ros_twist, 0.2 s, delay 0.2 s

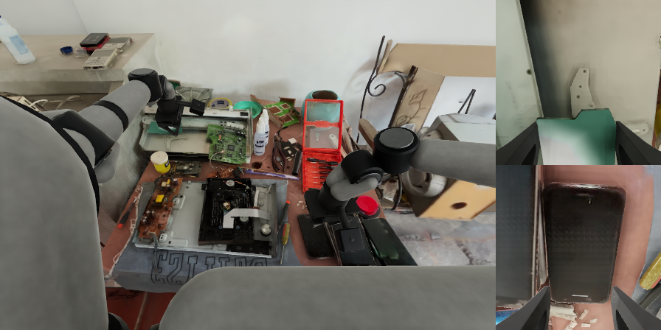R 336 -127 70, 1 -1 -100, -11 99 -1, 41. L 675 292 103, 21 1 -98, -98 0 -21, 51. Base. Camera 61 60 556, 69 -1 -72, -1 -100 1

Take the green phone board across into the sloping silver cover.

right_twist: {linear: {x: 0.001, y: -0.005, z: -0.005}, angular: {x: -0.01, y: 0.00, z: -0.01}}
right_gripper: {position: 0.041}
left_twist: {linear: {x: 0.003, y: 0.001, z: 0.003}, angular: {x: 0.00, y: 0.00, z: 0.00}}
left_gripper: {position: 0.043}
cmd_vel: {linear: {x: 0.000, y: 0.000}, angular: {z: 0.00}}
